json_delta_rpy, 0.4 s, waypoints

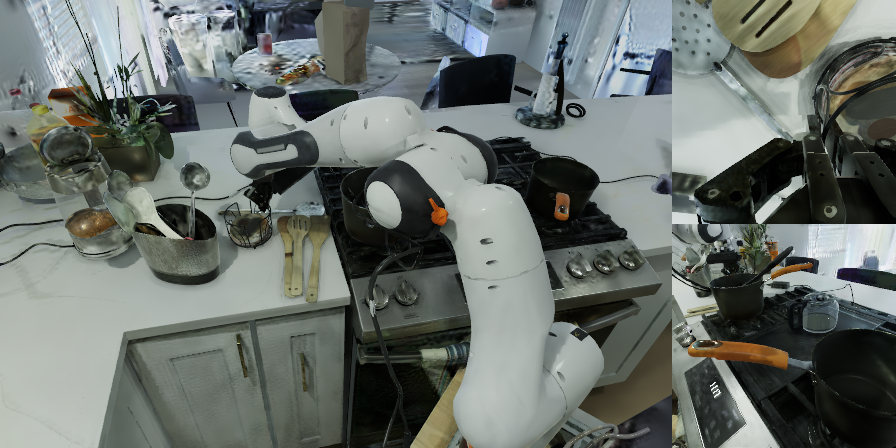R 742 -169 71, 22 -1 -98, -5 100 -2, 6. Camera 8 440 758, 49 -61 -63, -78 -62 0

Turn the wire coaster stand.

{"arm": {"position": {"x": 12.1, "y": -2.8, "z": -2.5}, "rotation": {"roll": 1.8, "pitch": -1.3, "yaw": 0.9}, "grip": 0.42}}
